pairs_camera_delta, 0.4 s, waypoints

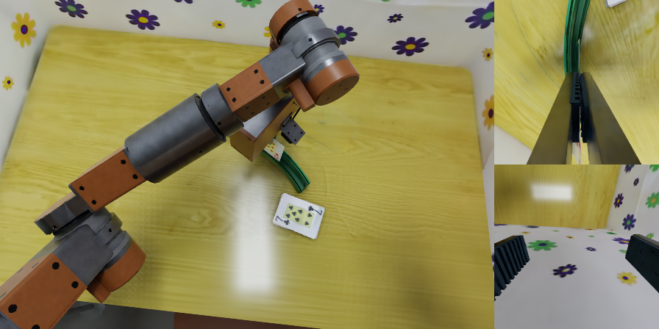R 426 -27 259, -3 0 100, -1 -100 0, 88. L 39 -53 600, -2 29 96, -64 73 -24, 1. Camera 664, 1 -29 -96

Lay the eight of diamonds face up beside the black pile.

R: rotation rx=+0.0 ry=+0.1 rz=-0.1 | L: position x=-11 y=+0 z=-44 rotation rx=+0.0 ry=-1.1 rz=-3.8 grip=-1
